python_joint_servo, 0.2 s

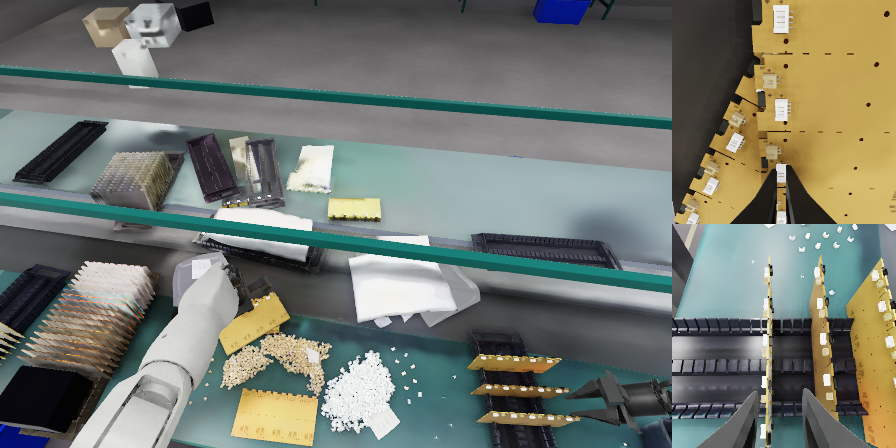R joints 24 -54 1 84 -7 21 68, 328 -445 174, 6 70 -71, 100 -7 2, 28. L joints 27 20 -26 -40 -39 28 53, 623 349 29, 8 2 -100, -83 -55 -8, 6. Torso joints -65. Base. Camera 158 60 965, 66 0 -76, 0 -100 0
right.servo_j([0.427, -0.948, 0.016, 1.468, -0.121, 0.364, 1.190])
right.gripper.move(0.028)
left.servo_j([0.479, 0.356, -0.450, -0.704, -0.689, 0.496, 0.931])
left.gripper.move(0.006)
torso.move(-0.065)
base.move(0.000, 0.000, 0.000)

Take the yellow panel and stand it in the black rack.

right.servo_j([0.404, -0.924, 0.044, 1.503, -0.115, 0.315, 1.176])
right.gripper.move(0.029)
left.servo_j([0.440, 0.370, -0.450, -0.811, -0.689, 0.538, 0.951])
left.gripper.move(0.000)
